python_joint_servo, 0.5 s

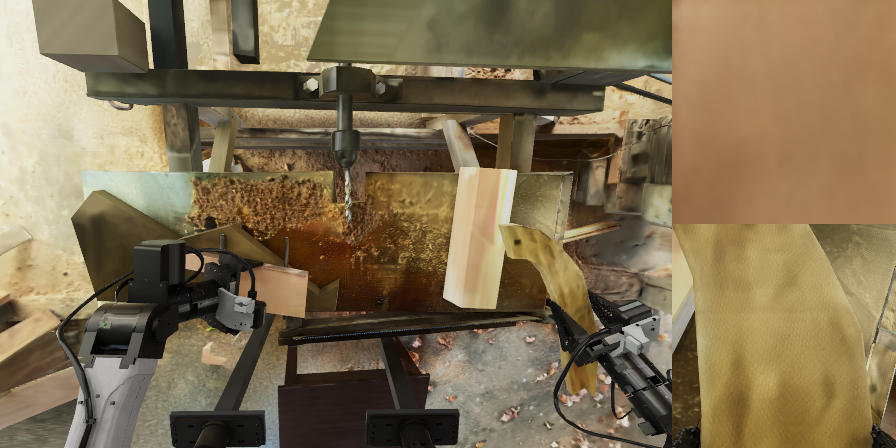R joints -49 111 84 -49 -37 -63, 349 -462 123, 59 25 -77, 34 -94 -4, 61. L joints -2 120 86 -63 36 98, 358 112 63, -12 -58 -81, -99 15 4, 91. Camera 579 -41 637, -17 -1 -99, 0 -100 1
right.servo_j([-0.854, 1.931, 1.474, -0.862, -0.651, -1.106])
right.gripper.move(0.061)
left.servo_j([-0.029, 2.093, 1.495, -1.092, 0.623, 1.702])
left.gripper.move(0.091)

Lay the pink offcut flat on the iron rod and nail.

right.servo_j([-0.841, 1.907, 1.445, -0.832, -0.652, -1.108])
right.gripper.move(0.044)
left.servo_j([-0.029, 2.105, 1.480, -1.070, 0.622, 1.705])
left.gripper.move(0.076)
